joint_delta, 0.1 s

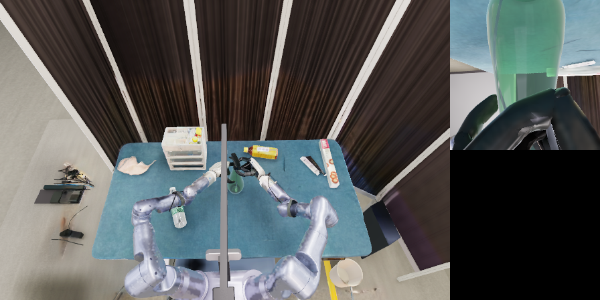R joints 53 -84 17 -71 -71 42 62, 518 -43 237, -1 98 21, 100 1 -2, 28, tips -18 92 116, -35 117 140, -30 78 86, -50 76 81, -58 75 62. L joints -64 -97 -41 -67 16 18 39, 518 -37 153, -15 -85 -50, 98 -18 1, 57, tips 11 83 125, 25 132 144, 26 79 86, 39 79 72, 57 73 66. Camera -123 -21 1310, 57 3 -82, 3 -100 -1

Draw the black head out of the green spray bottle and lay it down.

R535484441660281529753472t500500500 L504479427640567275524454
